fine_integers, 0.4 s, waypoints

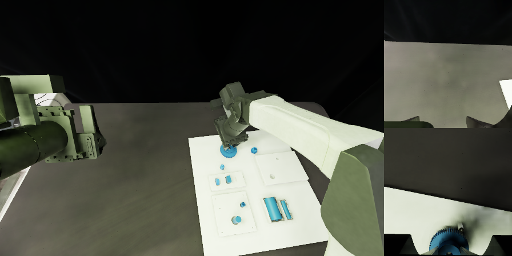R 408 -136 36, 25 7 -97, 27 -96 0, 30. L 333 245 234, 74 -1 -67, -1 -100 0, 72. Camera 142 13 564, 56 -3 -83, -5 -100 0
40767,-13644,3589,-30562,-4158,-4028,3019,33336,24529,23424,28662,-213,12756,7221

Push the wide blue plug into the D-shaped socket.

40751,-13653,3145,-30621,-4173,-3880,0,33318,24544,23360,28678,-190,12723,7221
